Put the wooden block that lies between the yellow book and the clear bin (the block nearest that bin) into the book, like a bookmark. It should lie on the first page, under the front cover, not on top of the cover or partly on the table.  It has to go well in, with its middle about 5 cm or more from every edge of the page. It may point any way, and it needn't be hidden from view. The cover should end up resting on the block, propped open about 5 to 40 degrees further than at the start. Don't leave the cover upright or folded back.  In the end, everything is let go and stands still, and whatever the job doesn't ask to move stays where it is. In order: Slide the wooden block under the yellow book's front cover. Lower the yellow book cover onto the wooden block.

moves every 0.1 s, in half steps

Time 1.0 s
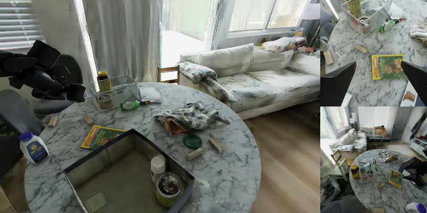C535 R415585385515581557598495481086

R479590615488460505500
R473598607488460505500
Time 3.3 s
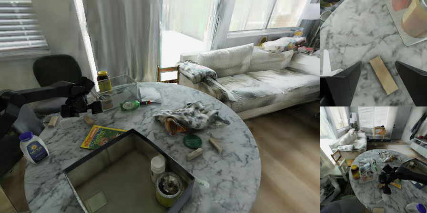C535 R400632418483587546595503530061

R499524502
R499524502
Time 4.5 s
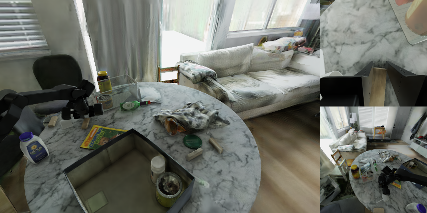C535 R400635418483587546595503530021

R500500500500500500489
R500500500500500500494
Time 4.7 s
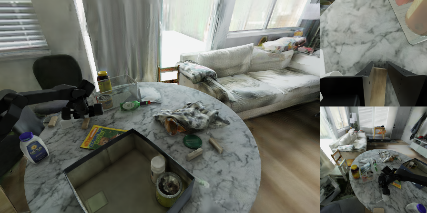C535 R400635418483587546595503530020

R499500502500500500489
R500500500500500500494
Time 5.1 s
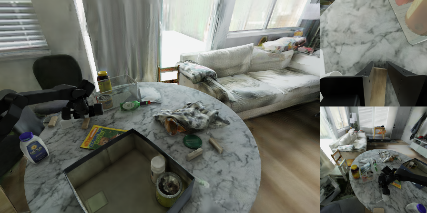C535 R400635418483587546595503530020

R501476496501500498504
R502472494
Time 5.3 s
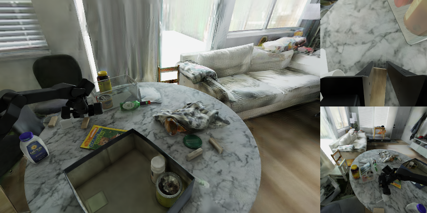C535 R400633418483587546596503529020

R503474497
R501476496
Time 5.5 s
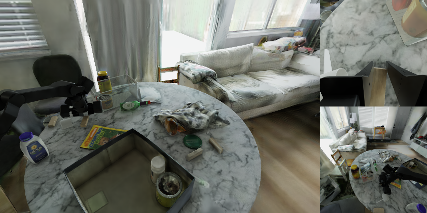C535 R400631418483587546596503529020

R501472496
R502470494
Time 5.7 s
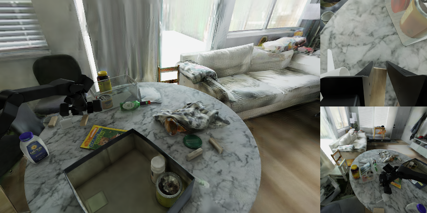C535 R401628417483587546596503529020

R501476496
R501486498
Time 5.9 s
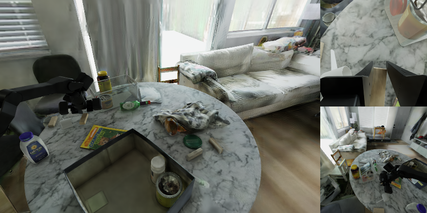C535 R401626417484587546596503529020

R502496501
hold
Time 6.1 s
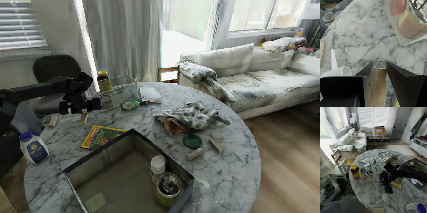C535 R401626417484587546596503529020

hold
R503508499
R505518497
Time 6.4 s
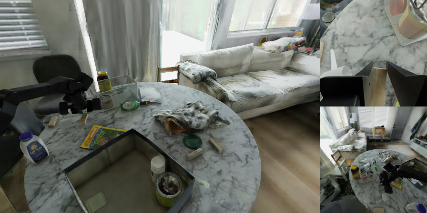C535 R401627417484587546596503529020

R505516497
R504516499
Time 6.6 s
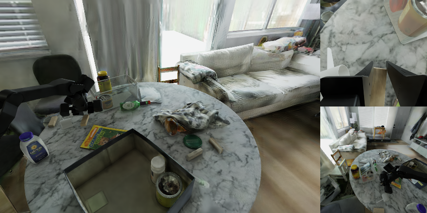C535 R402628416484587546596503529020

R505516497
R505518497
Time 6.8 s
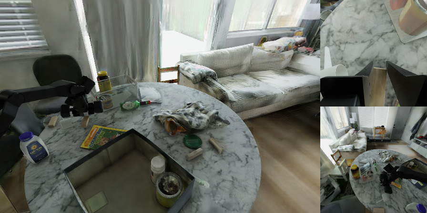C535 R402630416484587546596503529020

R503516497
R503514499
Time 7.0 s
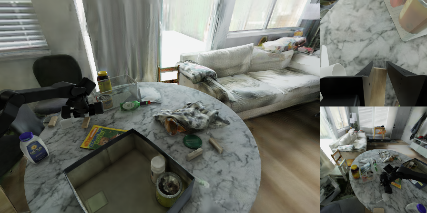C535 R403631416484587546596503529020

R503514497
R503510499
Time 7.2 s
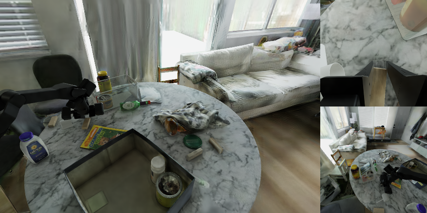C535 R403633415484587546596503529020

R503508499
R500510500
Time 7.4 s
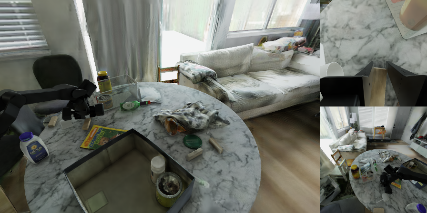C535 R403634415484587546596503529020

R499510502
R500508500
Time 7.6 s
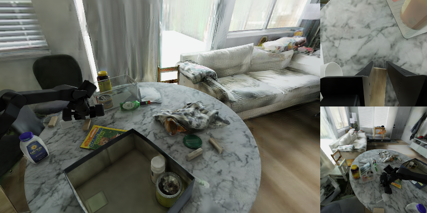C535 R403635415484587546596503529020

R500506500499500502524
R500504500499500502524
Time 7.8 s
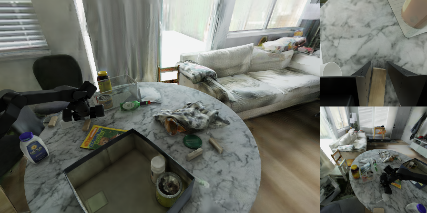C535 R403635415483587546596503529037

R499498502500500500515
hold
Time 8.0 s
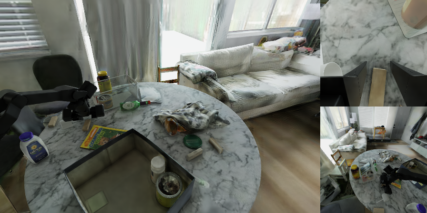C535 R403635415483587546596503529043

hold
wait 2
R501500498498502499500
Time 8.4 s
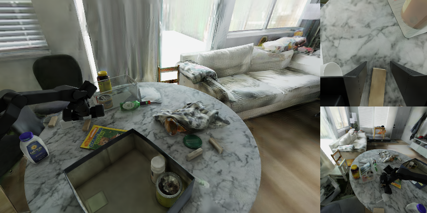C535 R403635415483587546596503529043

R502500494494506498500
R505500491492508498500
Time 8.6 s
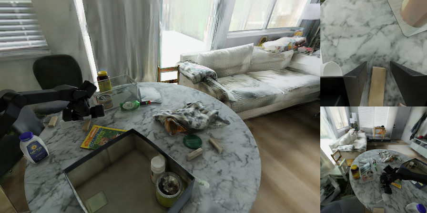C535 R403635415484588545596503528043

R505500491492508498500
R503500490492508498500
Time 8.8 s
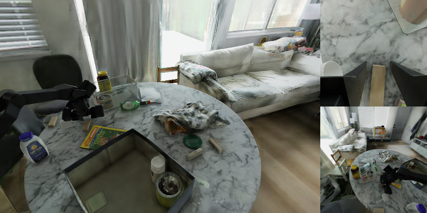C535 R404635414487590542597503525043

R503500490492508498500
R503502490492508498500
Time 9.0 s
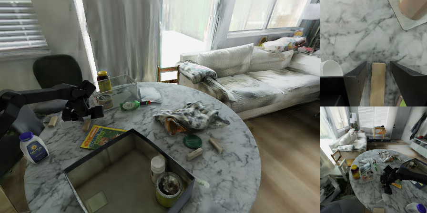C535 R404635413489591540597502522043

R505502491494508500500
R502502494496504501500
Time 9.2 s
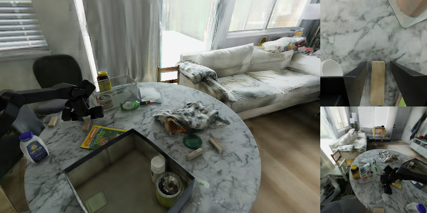C535 R404635412490592539598503520043

hold
hold
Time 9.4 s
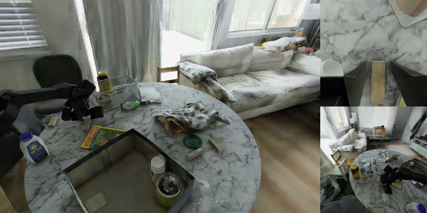C535 R404635412490592538598503520043

hold
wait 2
R501502498500502500500
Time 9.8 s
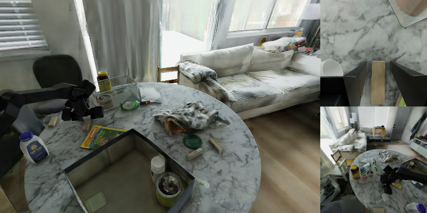C535 R404635412490592538598503520043

R499508496500504500500
R499506497500504500494
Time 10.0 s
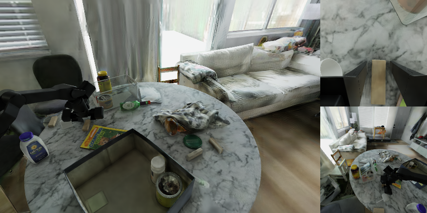C535 R404636411490592538598503518041

R498502499500502500494
R500498500501500498488
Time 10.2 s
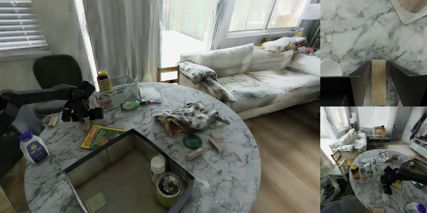C535 R404637411491592538598503518032

R500498500500500500488
R500498500500500500488
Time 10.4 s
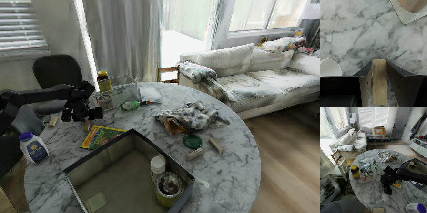C535 R404636411491592538598502518024

R502498501500500500488
R498500499500500500494
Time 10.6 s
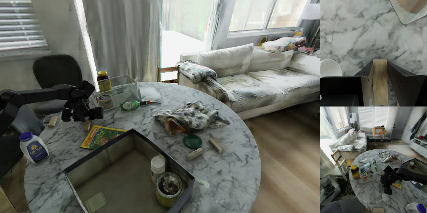C535 R404636411491592538598502518021

R500500500500500500488
R500502500500500500494
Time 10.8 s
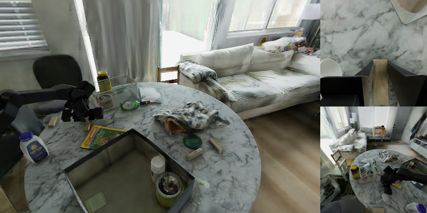C535 R404636411491592538598502518020

R502498501500500500494
R501488498500500500494
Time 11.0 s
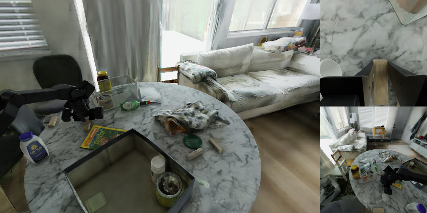C535 R404636411491592538598502518020

R499478497500500500504
R501470498
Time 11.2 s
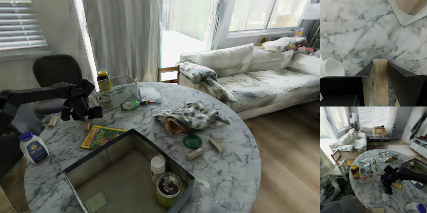C535 R404634411491592538598502518020

R501478498
R498476499
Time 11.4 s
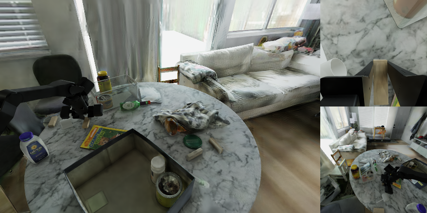C535 R405631411491592538598502518020

R499474497
R501468498
